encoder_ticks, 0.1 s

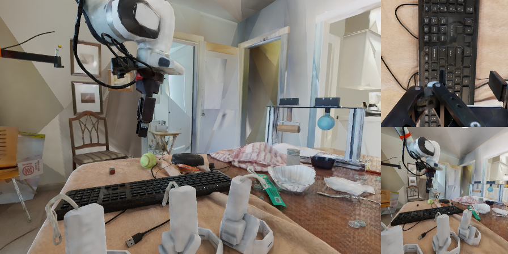R joints 24 -2 -12 -135 4 126 30, 447 115 177, -13 5 -99, 35 94 0, 59. Camera 186 -389 246, 65 75 -9, 76 -65 2
2322,2028,1916,508,2094,3483,2394,59

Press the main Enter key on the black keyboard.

2325,1935,1925,457,2047,3472,2450,87
